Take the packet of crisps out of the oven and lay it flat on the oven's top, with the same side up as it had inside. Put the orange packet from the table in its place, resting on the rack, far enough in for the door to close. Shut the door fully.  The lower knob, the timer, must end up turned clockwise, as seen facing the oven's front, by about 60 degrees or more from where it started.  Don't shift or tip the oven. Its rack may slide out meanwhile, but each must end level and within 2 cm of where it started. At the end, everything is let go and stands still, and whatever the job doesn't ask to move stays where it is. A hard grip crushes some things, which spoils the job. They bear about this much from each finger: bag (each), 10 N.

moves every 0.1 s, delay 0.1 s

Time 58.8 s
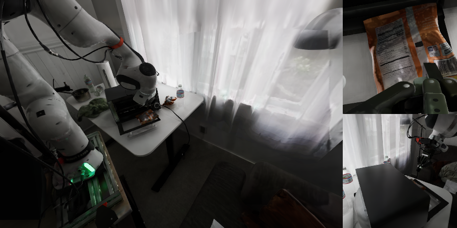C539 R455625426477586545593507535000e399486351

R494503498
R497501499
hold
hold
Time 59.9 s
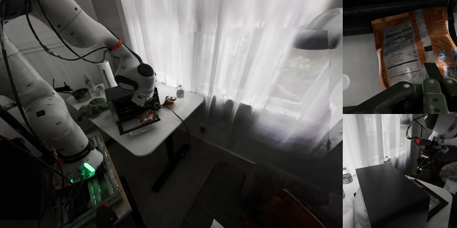C539 R450627431477587544591504540000e400487354

R496528537499495497500
R498530540499495497500
R498532544499494497500
R500528537499496498500
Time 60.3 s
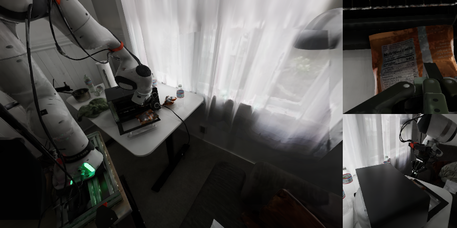C539 R447633440477588542589502545000e404489361

R501533533499497498500
R502537529499497498500
R504539522
R504540516
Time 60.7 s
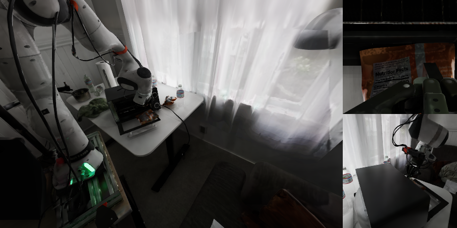C539 R445639446477588541588500548000e409492368

R506531510
R506522507
R509512500
R511505494
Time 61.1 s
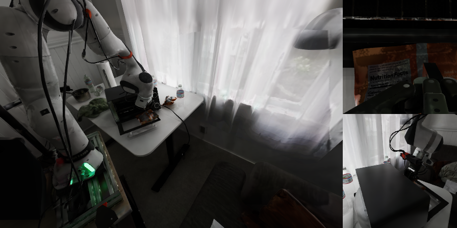C539 R445645447477588541587501549000e413495373

R514502488
R514501482
R513500479
R510499476
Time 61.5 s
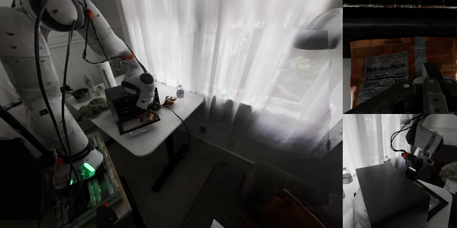C539 R450645443479589541588499547000e414495372

R508497475
R506496474
R503497479
R503498480
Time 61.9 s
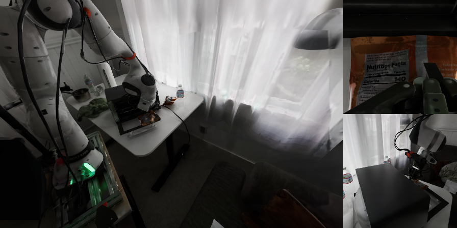C539 R453644438479589542588499547000e414494369

R502498482
R502498483
R501499486
R501499487
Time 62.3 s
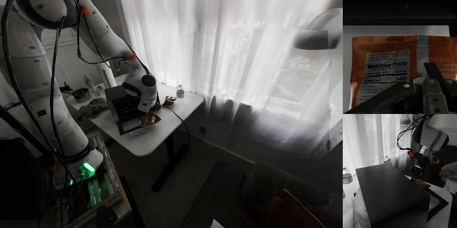C539 R454644434479589541588499547000e413493367

R501499487
R501499486
R502499486
R502499486
